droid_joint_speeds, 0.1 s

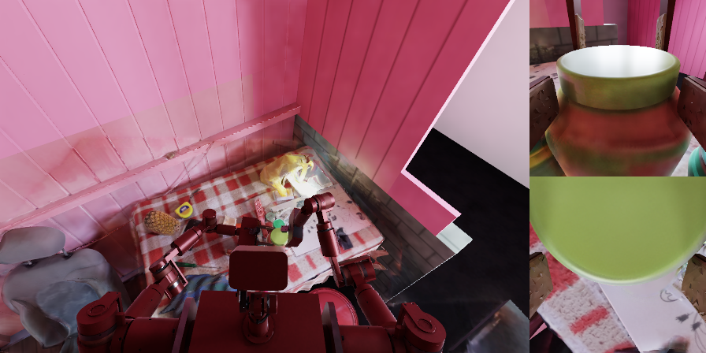R joints 161 -98 -104 -65 22 119 -59, 446 -111 134, 2 21 -98, 100 -9 0, 74. L joints 25 94 -30 -31 -138 63 107, 455 -29 120, -8 -99 -8, -100 8 0, 69. Camera -80 -17 1224, 63 2 -78, 3 -100 0

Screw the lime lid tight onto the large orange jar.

[0.04, -0.04, -0.01, 0.09, -0.01, -0.05, 0.01, 0.00, -0.01, 0.00, -0.01, 0.03, -0.01, 0.02, 0.01, 0.10]
